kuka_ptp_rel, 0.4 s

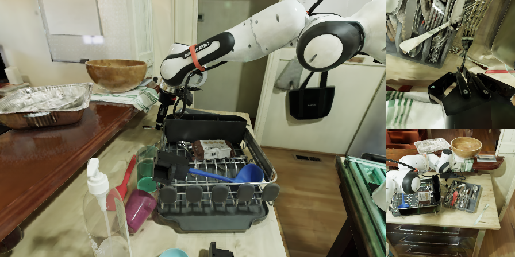R joints 2 61 -11 -61 26 133 -42, 832 -38 68, 24 14 -96, -41 91 3, 13. Camera 382 615 452, 36 -82 -45, -91 -42 4

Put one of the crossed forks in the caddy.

PTP_REL {A1 -2.62, A2 -11.93, A3 2.54, A4 -16.37, A5 3.76, A6 4.77, A7 -8.68}
GRIP(0.0)
